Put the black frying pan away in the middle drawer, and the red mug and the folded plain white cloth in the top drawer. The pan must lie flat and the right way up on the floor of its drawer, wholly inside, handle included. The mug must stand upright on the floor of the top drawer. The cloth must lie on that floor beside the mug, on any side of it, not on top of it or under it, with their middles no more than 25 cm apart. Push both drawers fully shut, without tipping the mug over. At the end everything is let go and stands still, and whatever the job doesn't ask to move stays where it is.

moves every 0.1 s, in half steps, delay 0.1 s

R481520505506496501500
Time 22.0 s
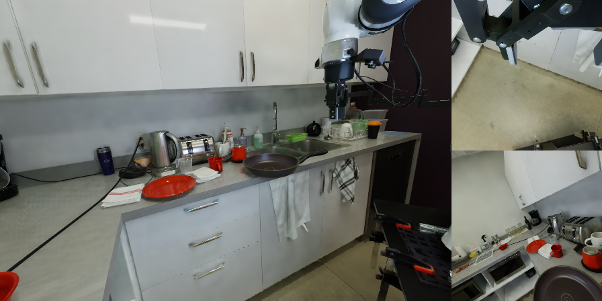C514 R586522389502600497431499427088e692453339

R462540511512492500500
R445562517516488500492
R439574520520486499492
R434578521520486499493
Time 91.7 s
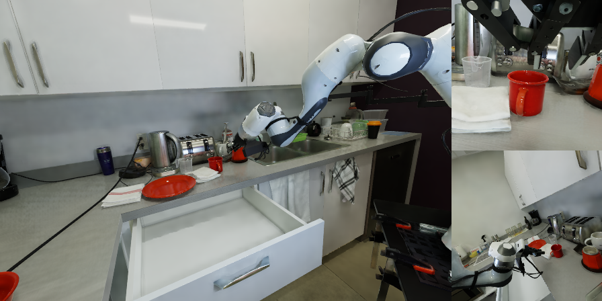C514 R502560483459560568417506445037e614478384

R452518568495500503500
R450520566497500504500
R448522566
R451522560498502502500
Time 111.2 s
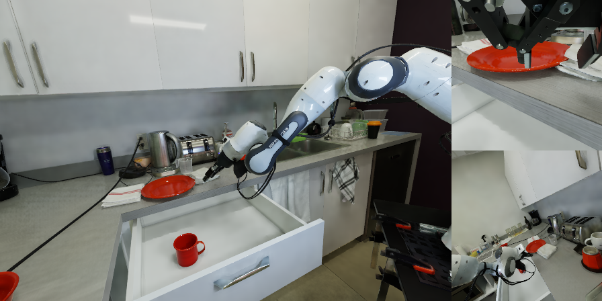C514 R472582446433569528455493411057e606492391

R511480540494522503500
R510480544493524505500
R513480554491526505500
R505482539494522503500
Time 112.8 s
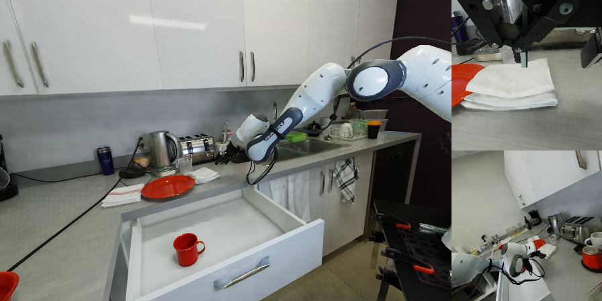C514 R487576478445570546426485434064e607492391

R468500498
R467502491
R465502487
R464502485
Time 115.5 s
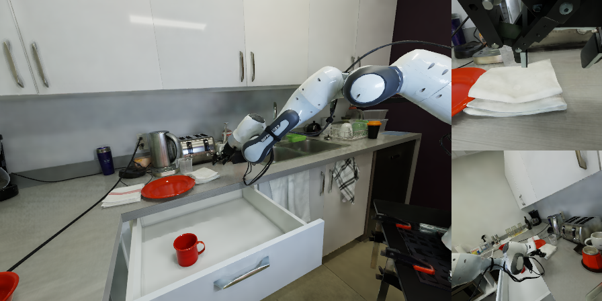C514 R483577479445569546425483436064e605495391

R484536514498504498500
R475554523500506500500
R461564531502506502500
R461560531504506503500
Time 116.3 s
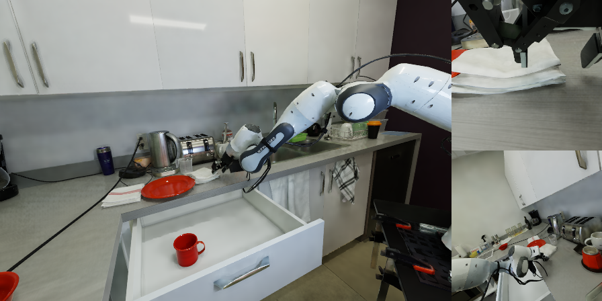C514 R481590482448571547423483439064e601506393

R476530515
R478520511
R481512509
R483502510
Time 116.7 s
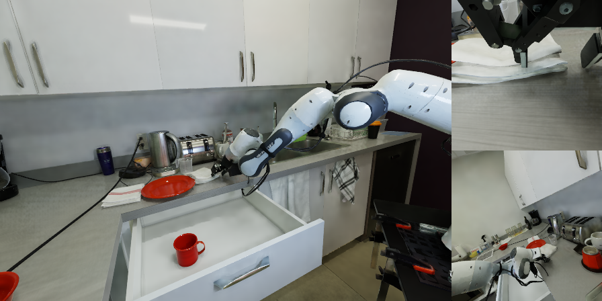C514 R480594482448571547423483439064e600510394

R485498508
R489498507504500503485
R493500507504500503485
R499500508504500503471
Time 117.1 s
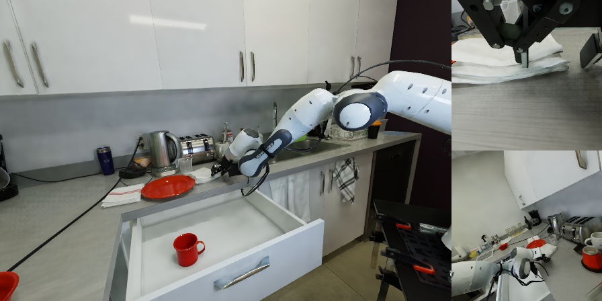C514 R479594483447571547423483439058e600511394

R505502507504500503481
R509504507502500500468
R515506508502500500474
R519508507502500500466
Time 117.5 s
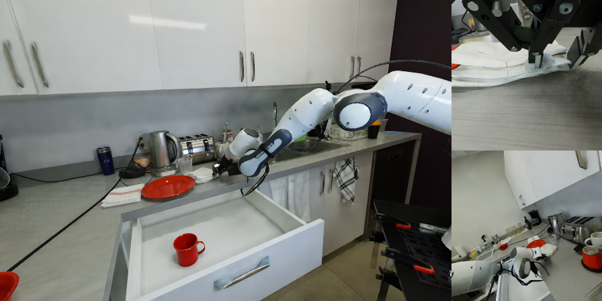C514 R479593483447570548423483439035e600511394

R522506505502500500466
R520506505502500500466
R520506503
R518506502
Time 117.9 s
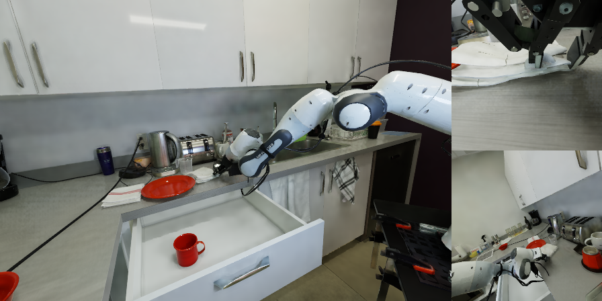C514 R479593484446569548423482439035e600511394

R518504502
R518504502
R518504502
R534500503
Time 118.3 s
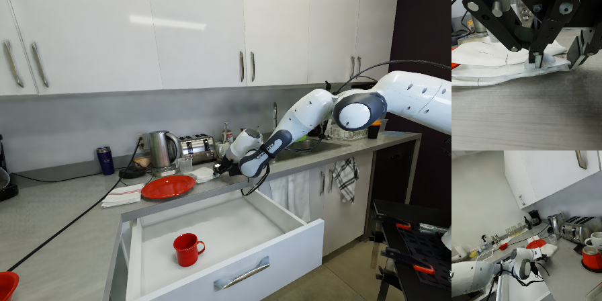C514 R480593484446569548423482439035e600511394

R548494503
R559488500
R563480497
R558460486
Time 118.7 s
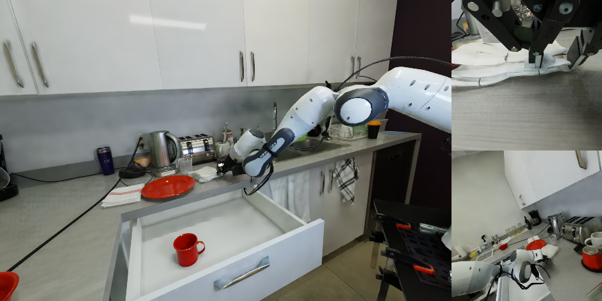C514 R485593486446569549422482440035e602507394

R550438475
R539408463500494498490
R535388454500494498490
R530372444500494498490
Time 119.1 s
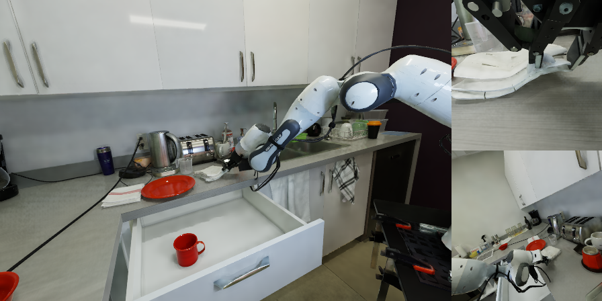C514 R493586486447569550421482441035e606497393

R527366435501494496490
R526360427501494496490
R527358425501494494490
R525358425501494494490
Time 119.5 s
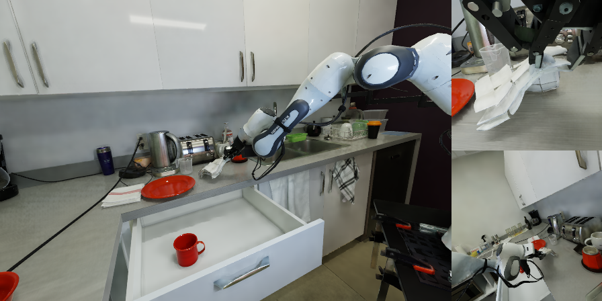C514 R496568479446568549422481440035e612482387

R524358427501496494490
R521374434
R516392444
R510428459
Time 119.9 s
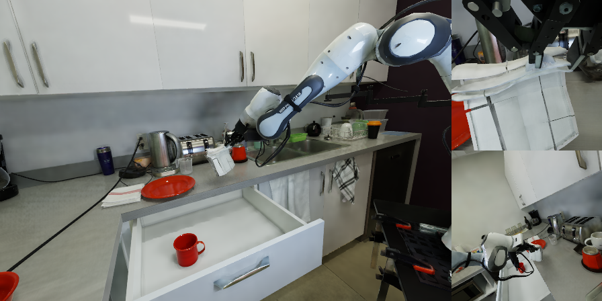C514 R499549471446569549423483439035e619470379

R504458474
R498478486
R493486493
R489484494
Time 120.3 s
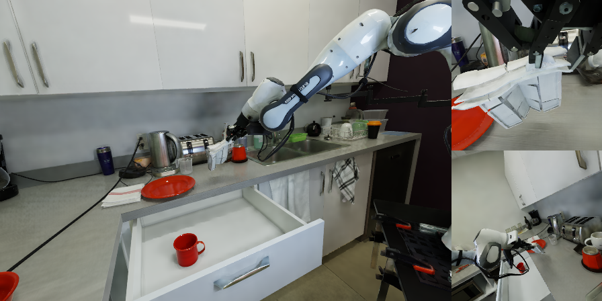C514 R501544468447570548423483439035e623466376

R489482494
R490484497
R492486499
R494490503
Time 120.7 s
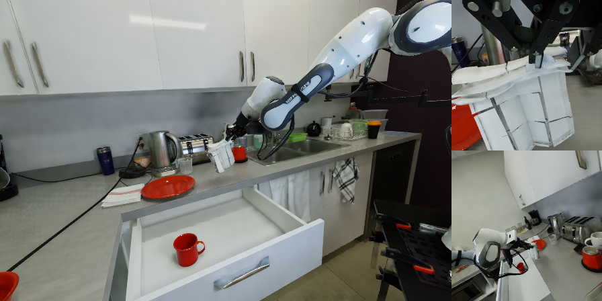C514 R501543466447570548423484439035e624466375

R495496505
R495500505
R497502504
R497504504
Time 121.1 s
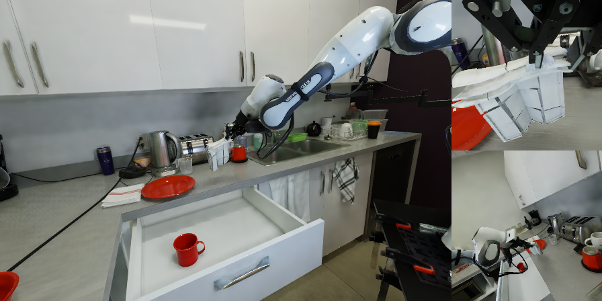C514 R500542466447570548423484439035e624465375

R498504502
R498504502
R498504502
R498504502
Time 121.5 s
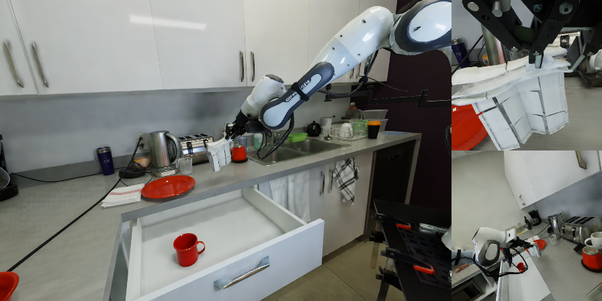C514 R500542466447570548423484439035e624465375

R498504502
R497502504
R495502503
R496500501
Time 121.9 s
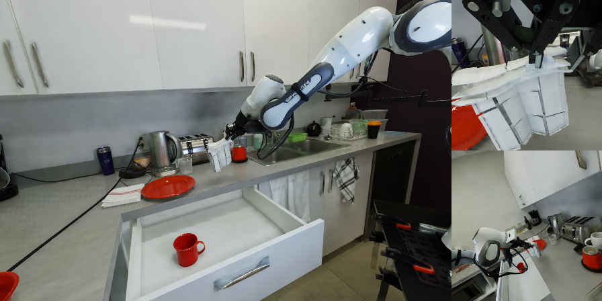C514 R500542466447570548423484439035e624465375

R498498502
hold
hold
hold
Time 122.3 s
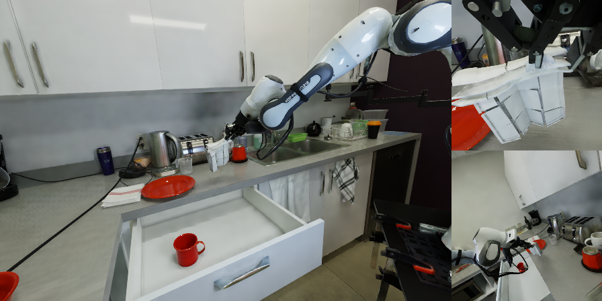C514 R500542467447570548423484439035e623466375

hold
hold
hold
hold
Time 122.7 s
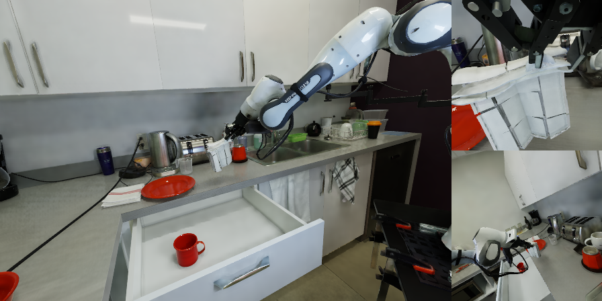C514 R500542467447570548423484439035e623466375

hold
hold
hold
hold
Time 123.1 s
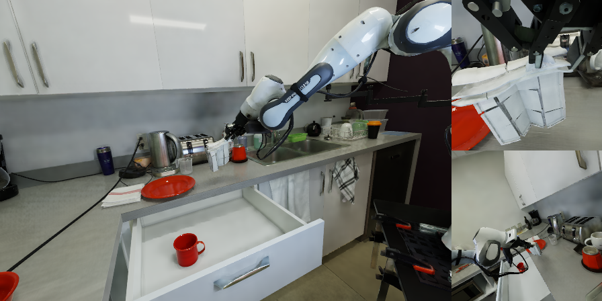C514 R500542467447570548423484439035e623466375

hold
hold
hold
hold
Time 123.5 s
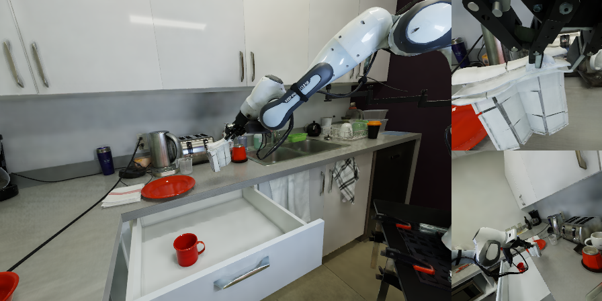C514 R500542467447570549423484439035e623466375

R487500474
R475502448496500499490
R462502424
R456502409495502495490
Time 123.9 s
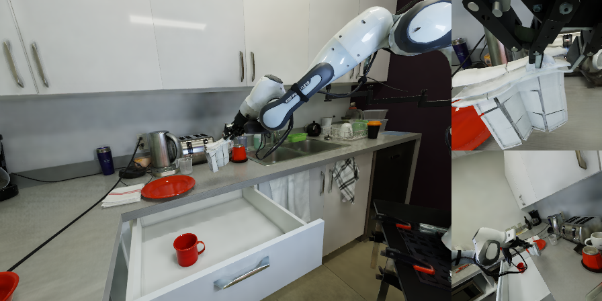C514 R498542463446569548423483439035e623466374

R458504407495502493490
R471502431497504494490
R472500438497504494490
R472500440497504494490
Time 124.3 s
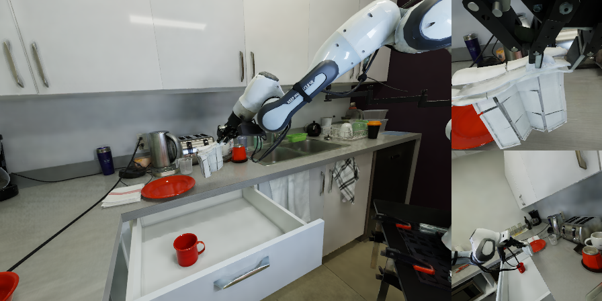C514 R491542450446571546423482438035e621465369

R467502429497504494490
R472502442499504494490
R468510439497504494490
R466518439497504492490
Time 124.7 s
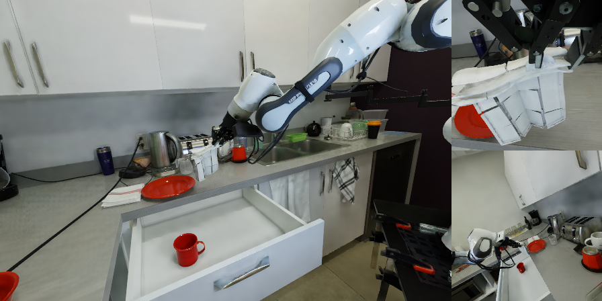C514 R486542439447572545423481439035e620466365

R461524432497504492490
R467522445497504492490
R468538453497502492490
R471552460495502491490
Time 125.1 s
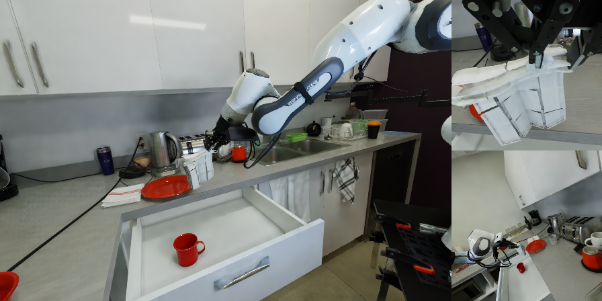C514 R481545429449574543422482440035e617467362

R469568459493502491490
R472558466493502491490
R475568474493502493490
R476576483491502493490
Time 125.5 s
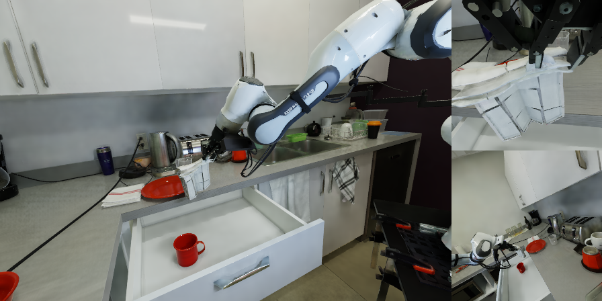C514 R477554423451577541422483440035e612471361

R478588487489502492490
R481574491491502493490
R480576495491500493490
R478578495491498493490
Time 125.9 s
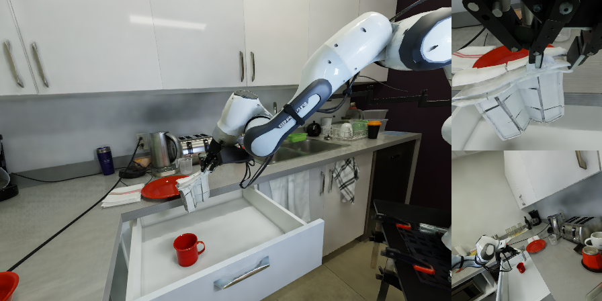C514 R475566421454580539421483441035e608477361

R479588493491498493490
R480572495493496493490
R484576488493496493490
R486578482491494493490
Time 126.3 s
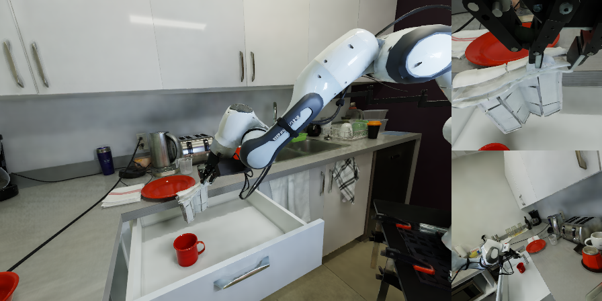C514 R474578420457583536420483442035e603482363

R489580478489494492490
R503576462487494490490
R517568450487494490490
R521550448487494490490
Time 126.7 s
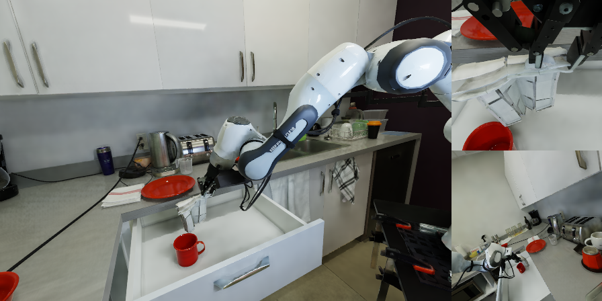C514 R473589416459586531420483442035e600487365

R537546440487494490490
R553548437486494488490
R556542445488494488490
R573540456488494488490
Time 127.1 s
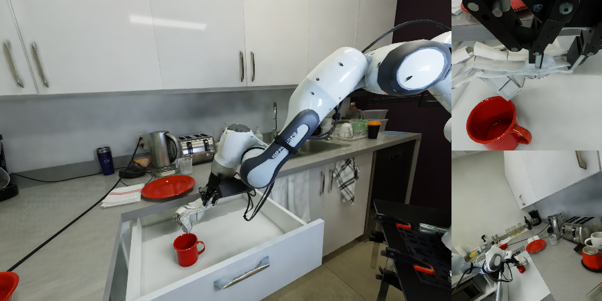C514 R476597409462589527420483443035e600488365

R586536465487492490490
R584528473489494492490
R596528481489494492490
R603530486489494492490
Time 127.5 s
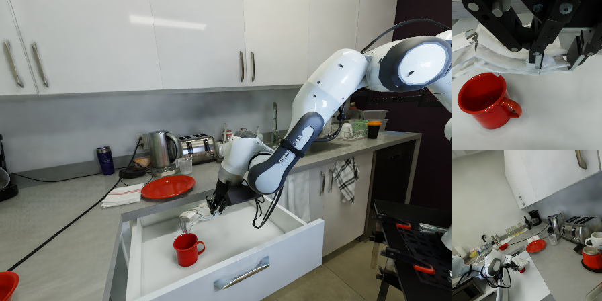C514 R484604406465591522420483443035e601487366

R595524487491494493490
R596526491491494493490
R600530492491494493490
R590526490491494493490
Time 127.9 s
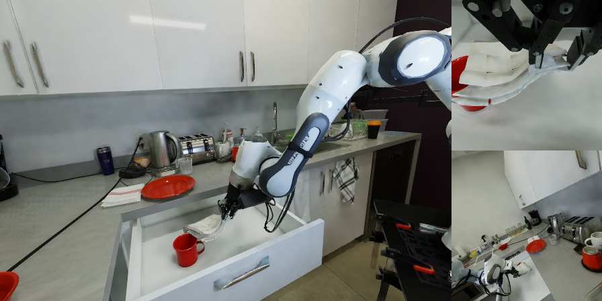C514 R494610406467592519420483442035e603484369

R590534492491494493490
R588542494491494493490
R576536492493496495490
R573546496493496495490
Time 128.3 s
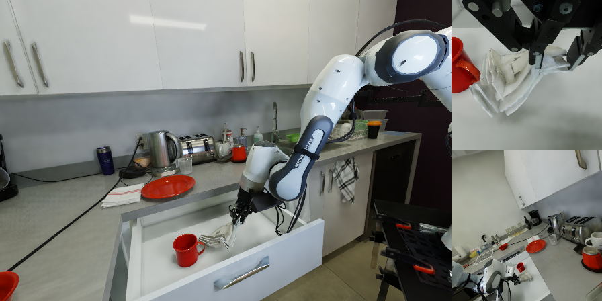C514 R504618407469594515420483442035e604483372

R569556497495496495490
R555546496495496495490
R549552499497496495490
R542558500496496497490
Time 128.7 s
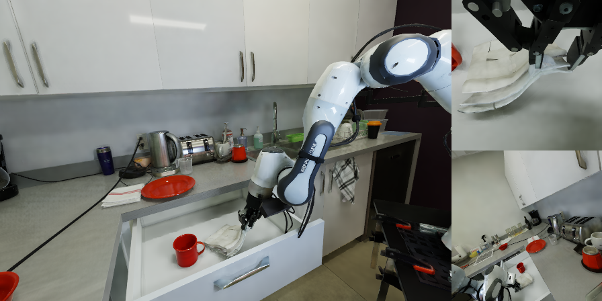C514 R512625408471595513420483442035e605484376

R540564502496496497490
R540570504496496497490
R532552504
R522532501
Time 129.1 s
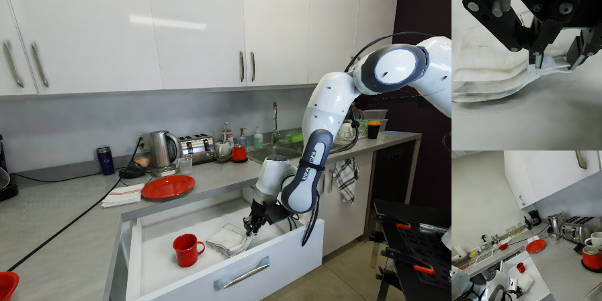C514 R517633408471595511420483442034e603488379

R514514500498496498518
R512506500499498496518
R510504499499498496518
R510504497499498496511
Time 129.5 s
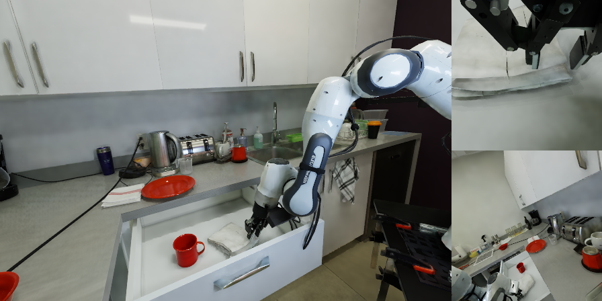C514 R518636409471595511420482442045e603490381

R511504495
R509504495
R506502497
R504500499
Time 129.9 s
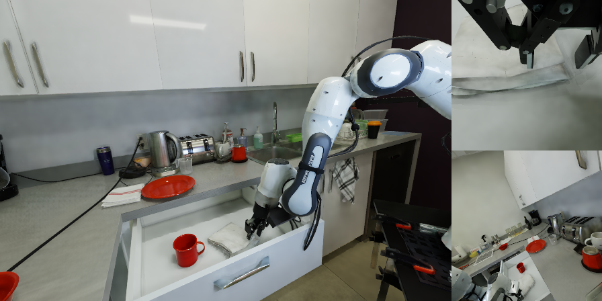C514 R518636409472595510421483442053e603490381

hold
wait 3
R505472493
R506446487
R515412476504500501500
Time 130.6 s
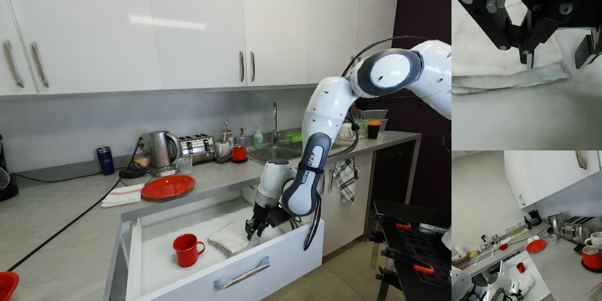C514 R518636408472596510421483441053e603489380

R525384465508498499500
R544366446516498498488
R558358431525500497488
R568366421529502498479
